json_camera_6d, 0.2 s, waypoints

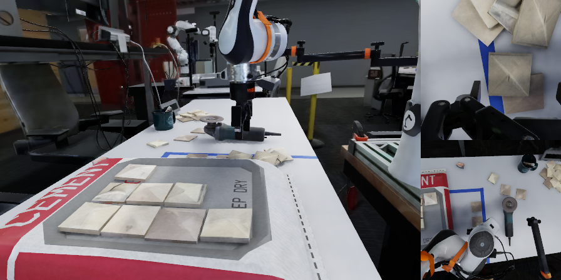R 103 -15 761, 6 95 31, -38 31 -87, 89. Camera 310, -6 -95 -31
{"arm": {"position": [0.103, -0.015, 0.761], "rotation": [0.923, 0.066, -0.378, -0.379, 0.309, -0.872], "gripper": 0.089}}

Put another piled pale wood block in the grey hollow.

{"arm": {"position": [0.108, 0.026, 0.774], "rotation": [0.925, 0.064, -0.374, -0.375, 0.305, -0.875], "gripper": 0.089}}
